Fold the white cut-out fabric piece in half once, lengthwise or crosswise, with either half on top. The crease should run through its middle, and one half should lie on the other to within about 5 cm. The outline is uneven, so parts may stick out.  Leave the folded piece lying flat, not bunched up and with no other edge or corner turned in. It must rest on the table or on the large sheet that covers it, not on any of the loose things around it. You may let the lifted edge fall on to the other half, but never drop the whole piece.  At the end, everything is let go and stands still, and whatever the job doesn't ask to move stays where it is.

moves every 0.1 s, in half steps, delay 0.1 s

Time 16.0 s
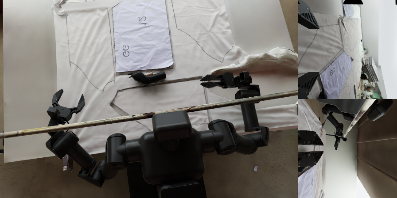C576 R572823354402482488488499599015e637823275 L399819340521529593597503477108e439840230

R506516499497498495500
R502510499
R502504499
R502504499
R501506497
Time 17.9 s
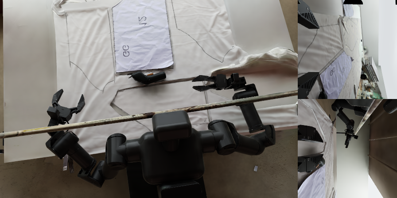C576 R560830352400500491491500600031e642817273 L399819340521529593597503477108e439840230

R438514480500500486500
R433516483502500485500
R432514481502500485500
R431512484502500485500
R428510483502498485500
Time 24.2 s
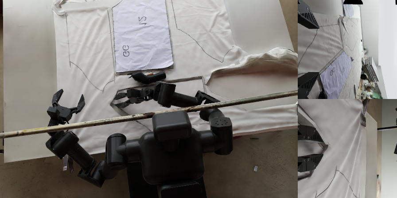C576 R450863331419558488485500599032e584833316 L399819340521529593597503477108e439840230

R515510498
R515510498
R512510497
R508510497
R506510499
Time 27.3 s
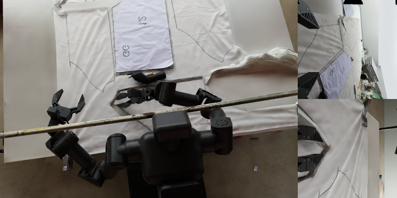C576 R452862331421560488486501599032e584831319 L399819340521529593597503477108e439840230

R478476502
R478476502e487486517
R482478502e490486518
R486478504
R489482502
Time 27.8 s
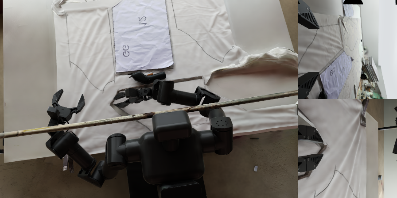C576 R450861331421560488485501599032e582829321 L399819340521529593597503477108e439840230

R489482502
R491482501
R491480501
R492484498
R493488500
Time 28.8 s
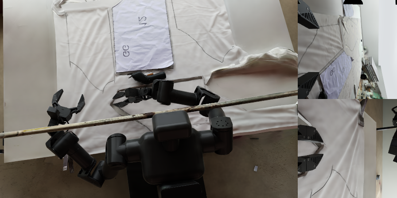C576 R448859331420559488485500599032e582829321 L399819340521529593597503477108e439840230

hold
R491506501499500498492
R483512503499500498492
R487512501500500500493
R494514501
R497518499e503494508
R501522497e503494508
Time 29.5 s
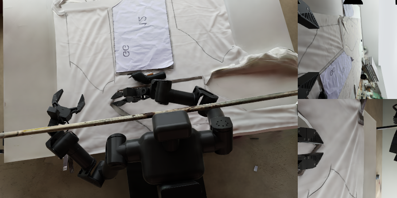C576 R445860332420558488485500599024e580829321 L399819340521529593597503477108e439840230

R504516502
R504514502
R502514503
R502518503
R503518501
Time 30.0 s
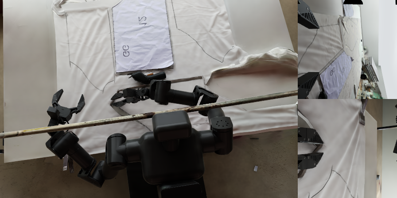C576 R445863332420558488485499599024e580828322 L399819340521529593597503477108e439840230

R504516500e505494508
R506514499499500498476e505492508
R506510506501500497476
R507510503501500497481
R508512502500500496484
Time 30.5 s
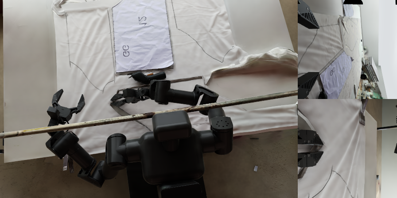C576 R445863331419558488485499599017e580827323 L399819340521529593597503477108e439840230

R507512500500500496484
R506512501501500497484
R504510500
R504508500
R504508500
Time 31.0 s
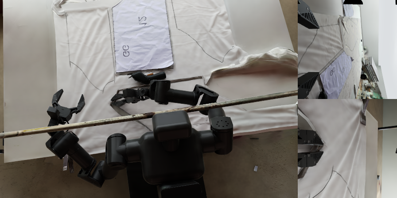C576 R445864331420558488485499599017e581827323 L399819340521529593597503477108e439840230

R503506501
R503506501
R503506501
R503504501
R503504501
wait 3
R503488501498500501509
R503472501
R503450501500500504500
R499430503501500509500
R500418504501500516500
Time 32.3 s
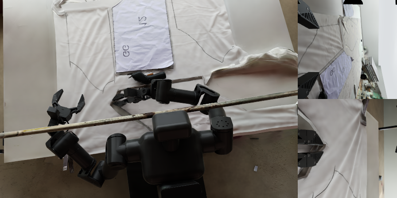C576 R448861331421559487485501599017e582826324 L399819340521529593597503477108e439840230

R506416506502500518500
R513422506500500519500
R515426505499500517500
R508450502500500512500
R497470499503500508500
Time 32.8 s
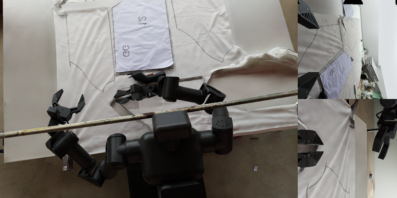C576 R452847332415551487485501599017e588826324 L399819340521529593597503477108e439840230

R493480497
R492480498
R492480498
R492480498
R494482499
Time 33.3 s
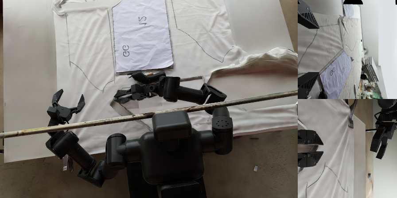C576 R452846332414550487485501599017e589826324 L399819340521529593597503477108e439840230

R494488499
R496492500
R497494499
hold
hold
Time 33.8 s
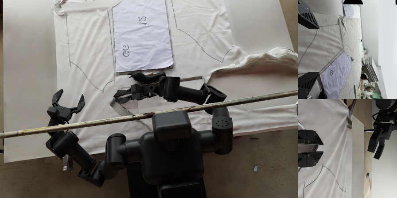C576 R451844332413548487485500599017e590826324 L399819340521529593597503477108e439840230

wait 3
R518472503499500506500
R534446505497500514500
R552428512498500520500
R561426511497500521500
R565420514496502524500
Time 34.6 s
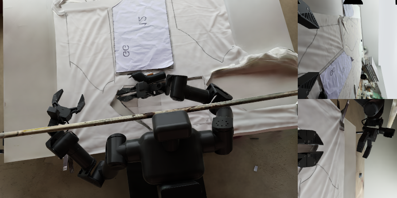C576 R458831333409538486484500599017e598826322 L399819340521529593597503477108e439840230

R566420515496502524500
R572424514495502526500
R575426515495502529500e567510444
R582438515494500525500e565508438
R586442517494502525500
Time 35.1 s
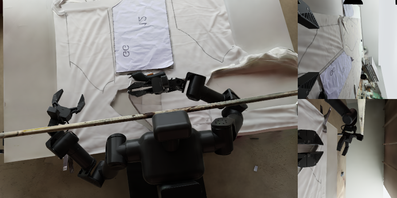C576 R475809336402514484484499599017e615825313 L399819340521529593597503477108e439840230

R579456517495502522500
R571474512496502517500
R567480513495502515500
R568484512495500515500
R570488513497502514500
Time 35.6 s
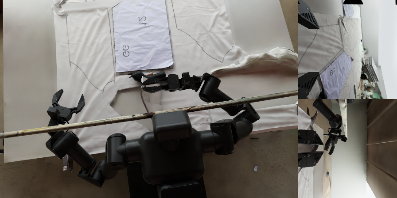C576 R494797338401494484484499599017e629824301 L399819340521529593597503477108e439840230

R570492518497502514500e529496449
R572498514496502512500e524498447
R573502518494502513500
R572504514496502512500
R572510517496502512500
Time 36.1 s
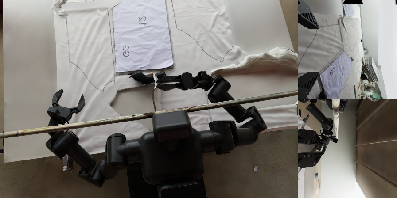C576 R512793341403480484484499599017e636822289 L399819340521529593597503477108e439840230

R572514514496500512500
R572518517495502510500
R571522515497502507500
R572526514496502505500
R571526515496502505500e503500467
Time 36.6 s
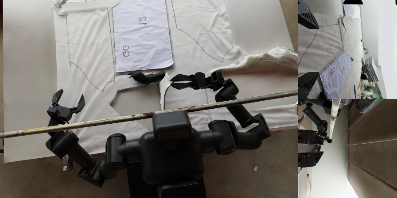C576 R530795344406469485484499599017e640820281 L399819340521529593597503477108e439840230

R568532514e501502471
R566534515
R565538514
R564542512
R562546513500502496500
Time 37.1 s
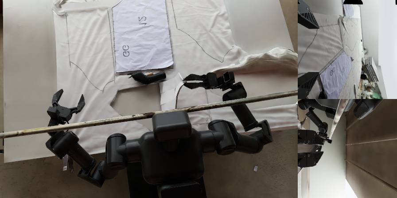C576 R547801347407467485484499599017e641819275 L399819340521529593597503477108e439840230

R560546512
R557550512499500494500
R554554511499500491500
R549550510501502490500
R530532507500502493500
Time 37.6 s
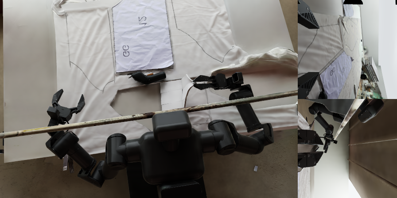C576 R561813349405471485484499599018e641818274 L399819340521529593597503477108e439840230

R522530505499500491500
R523534502500500488500
R521532503501500490500
R517526504502500492500
R514522503500500493500
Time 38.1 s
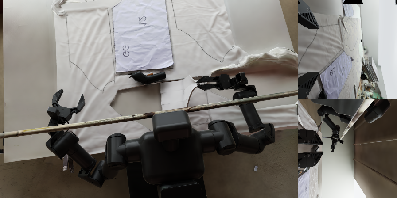C576 R567820350403479485485500599018e642817275 L399819340521529593597503477108e439840230

R511516503
R510514501500500496500
R507512500e511482507
R507512500501500494500e515480509
R507518500499500494500
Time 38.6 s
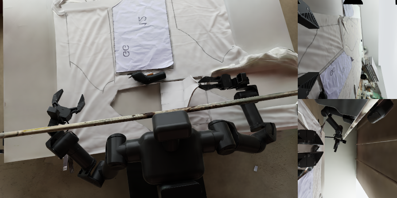C576 R569823351403482485485499599018e643816276 L399819340521529593597503477108e439840230

R507516500
R506512499500500496500
R503506498
R502504499
hold
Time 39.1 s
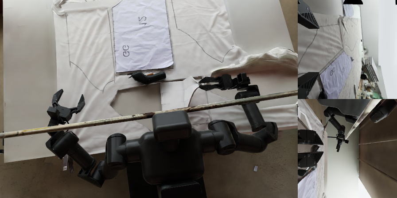C576 R570825351402484485485499599018e644814277 L399819340521529593597503477108e439840230

hold
R504504500500500500515
R507506500500500500515
R526506505500502496524
R542506507501504490518
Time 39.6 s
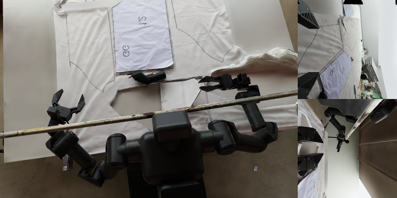C576 R571826351402485485485500599030e645814277 L399819340521529593597503477108e439840230

R560506512500508486522
R568506514501512483516e531450493
R566504515501514483516e529450489
R555506513498514485510
R544504510498512489506
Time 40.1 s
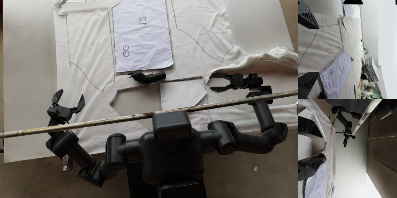C576 R585826354400497494494499600057e650805275 L399819340521529593597503477108e439840230

R526502505499506494500
R521502508500506496500
R522502510499508494500
R521502508499508494500e510476494
R518500506500506496500e510478496
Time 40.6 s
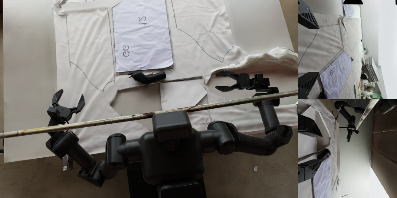C576 R592826357400503502502500600061e652802273 L399819340521529593597503477108e439840230

R514502503500504496500
R514502503500504496500
R512502504500504496500
R512502504498504497500
R511502503499504498500
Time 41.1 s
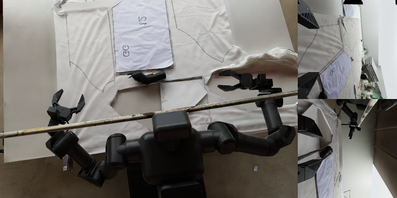C576 R595826358400506506506500600061e653798272 L399819340521529593597503477108e439840230

R508502502
R504502500e504490500
Re504490500
R502504499
hold
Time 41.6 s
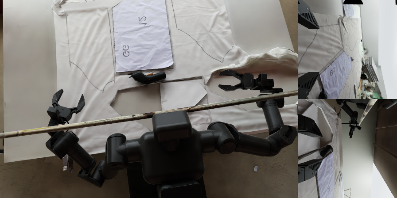C576 R596826358400506507507499600061e653797271 L399819340521529593597503477108e439840230

hold
hold
hold
hold
hold
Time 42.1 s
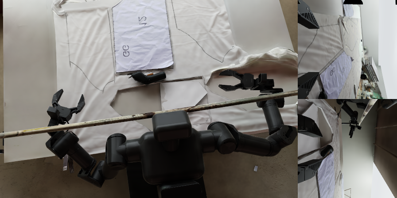C576 R597826358400507507507500600061e653797271 L399819340521529593597503477108e439840230

hold
hold
hold
hold
hold
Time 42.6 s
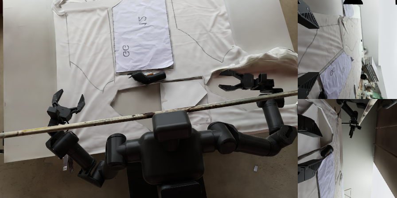C576 R597826358400507507507500600061e653797271 L399819340521529593597503477108e439840230

hold
hold
hold
hold
hold
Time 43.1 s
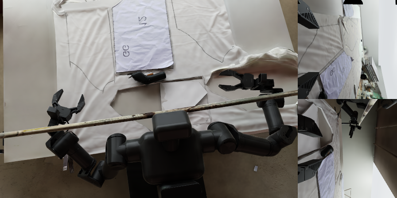C576 R597826358400507507507500600061e653797271 L399819340521529593597503477108e439840230

done
